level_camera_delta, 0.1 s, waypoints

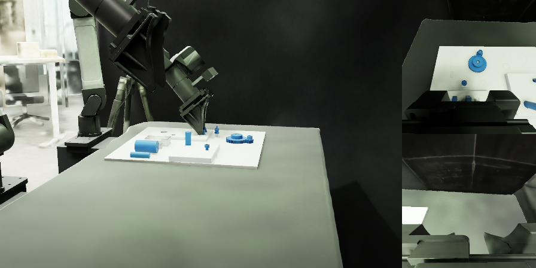R -80 96 809, 74 66 -12, -15 -1 -99, 73. L -3 304 1380, 63 76 -13, -19 -1 -98, 29. Camera 333, 0 22 97, 100 0 0

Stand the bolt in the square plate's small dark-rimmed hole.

R500501500500500500500 L505484501501500494501
